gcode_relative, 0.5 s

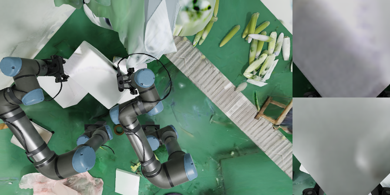R 451 -113 678, -5 33 -94, 99 14 -1, 69. L 519 235 679, 3 -26 -97, -99 -15 1, 69. Camera 452 -213 1565, -10 0 -99, 1 -100 0

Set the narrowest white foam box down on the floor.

T1 G91 G1 X-3.1 Y-9.0 Z2.2 A0.0 B0.0 C0.0 S59.1
T2 G91 G1 X-2.2 Y-9.8 Z2.4 A0.6 B-0.2 C-0.4 S59.8
